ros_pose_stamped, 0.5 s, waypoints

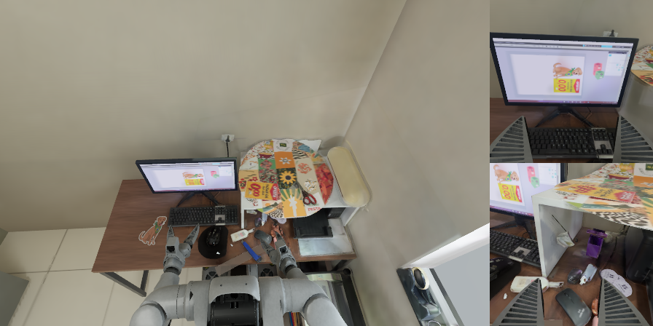R 349 -168 193, 82 26 -50, 32 -95 3, 80. L 364 247 328, 93 -3 -37, -2 -100 3, 119. Camera -126 -26 1398, 63 -3 -77, -5 -100 -1
right_pose: {position: {x: 0.3489, y: -0.1681, z: 0.1926}, orientation: {x: -0.854, y: -0.151, z: -0.494, w: 0.067}}
right_gripper: {position: 0.0804}
left_pose: {position: {x: 0.3642, y: 0.2466, z: 0.3284}, orientation: {x: 0.826, y: 0.001, z: 0.563, w: 0.018}}
left_gripper: {position: 0.1192}

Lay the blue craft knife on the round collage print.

right_pose: {position: {x: 0.3408, y: -0.1141, z: 0.1128}, orientation: {x: -0.856, y: -0.236, z: -0.447, w: 0.111}}
right_gripper: {position: 0.0608}
left_gripper: {position: 0.1191}
